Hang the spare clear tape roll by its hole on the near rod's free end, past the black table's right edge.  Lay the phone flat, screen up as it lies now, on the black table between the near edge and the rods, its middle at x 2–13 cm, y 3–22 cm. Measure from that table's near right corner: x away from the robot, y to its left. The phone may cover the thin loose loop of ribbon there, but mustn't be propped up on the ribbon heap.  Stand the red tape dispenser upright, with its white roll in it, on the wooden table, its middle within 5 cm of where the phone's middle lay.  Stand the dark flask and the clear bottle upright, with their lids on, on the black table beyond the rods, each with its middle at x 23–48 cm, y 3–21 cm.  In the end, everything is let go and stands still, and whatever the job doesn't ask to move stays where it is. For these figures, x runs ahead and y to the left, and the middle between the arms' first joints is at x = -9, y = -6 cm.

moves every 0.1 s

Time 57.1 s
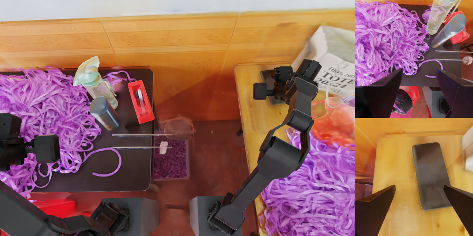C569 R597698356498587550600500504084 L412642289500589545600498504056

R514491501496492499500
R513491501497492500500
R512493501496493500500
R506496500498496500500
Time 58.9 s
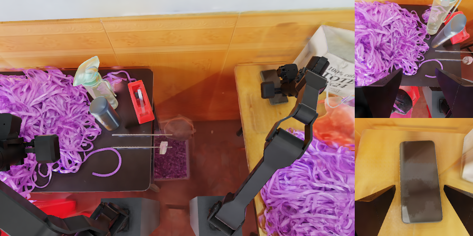C569 R605705361494589546599501512084 L412642289500589545600498504056

R502510502
R501508501
R500507500
R500504500500500500475
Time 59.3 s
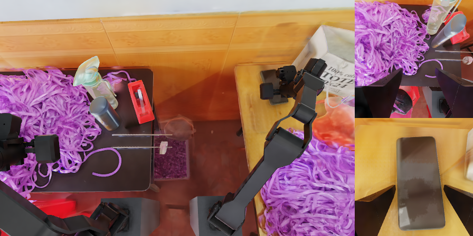C569 R605708361494589546599501511079 L412642289500589545600498504056

R500502500500500500475
R500500500499500500485
R499500500499500500487
R500500500500500499487
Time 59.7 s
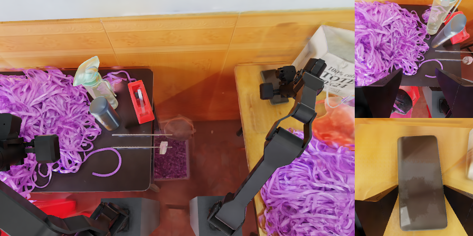C569 R605709361494589545599501511072 L412642289500589545600498504056

R500501499500500500487
R500488500
R500475499
R495458495
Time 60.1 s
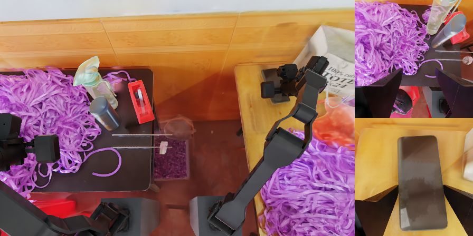C569 R604703360493589544599502511072 L412642289500589545600498504056

R490449491501499499490
R479455479500497499490
R470462470500495499490
R465468465500495500490
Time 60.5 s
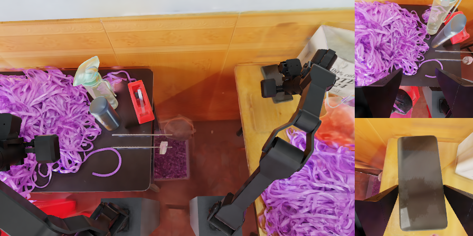C569 R596686352492589544599501515072 L412642289500589545600498504056

R464468465501495500490
R464466465501495500490
R464467465500494500490
R465467465500495500490
